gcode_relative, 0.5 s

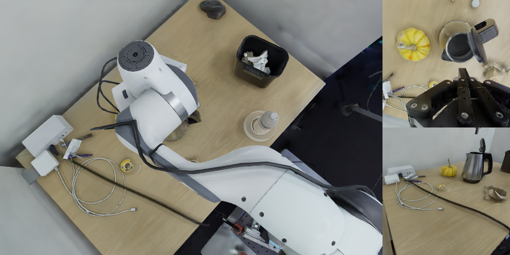R 628 12 295, 1 0 -100, -94 -34 -1, 0. Camera 397 114 1069, 14 -16 -98, -75 -67 0

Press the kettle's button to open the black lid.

G91 G1 X13.4 Y16.2 Z31.0 A-0.1 B-0.1 C0.2 S44.0
